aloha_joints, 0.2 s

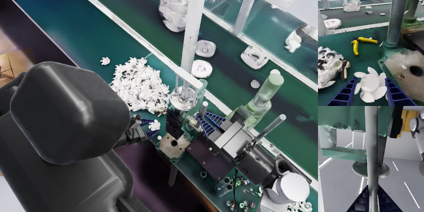R joints -28 -66 15 -96 -157 69 -4, 349 -113 420, 3 100 -4, -99 2 -13, 14. L joints -20 40 -83 -105 -66 64 -18, 335 68 62, 92 -29 -27, -30 -95 0, 45. Camera 46 -258 1062, 32 34 -88, 72 -69 0
[-0.345, 0.698, -1.447, -1.829, -1.148, 1.123, -0.309, 0.44, -0.490, -1.150, 0.269, -1.672, -2.748, 1.200, -0.065, 0.13]

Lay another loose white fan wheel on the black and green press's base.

[-0.417, 0.749, -1.479, -1.835, -1.159, 0.990, -0.336, 0.41, -0.490, -1.150, 0.269, -1.672, -2.748, 1.200, -0.065, 0.00]
